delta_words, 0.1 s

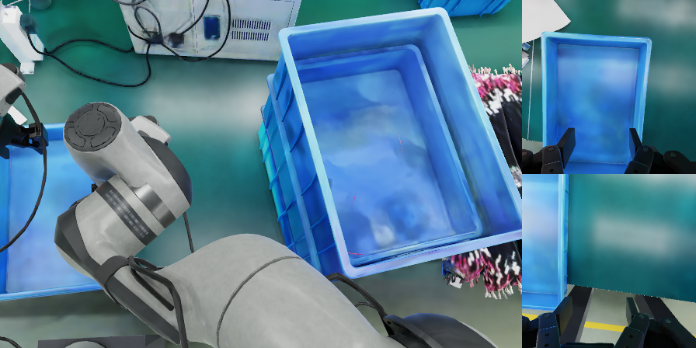R -156 848 194, 1 100 -1, 98 -1 18, 62. L -391 849 285, 1 100 3, 99 -1 17, 62. Camera 1167, 9 96 28, 100 -9 0

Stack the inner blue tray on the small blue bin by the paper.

R right 28 up 37 near 12 ccw 1 open 6 L right 34 up 37 away 15 ccw 1 open 7
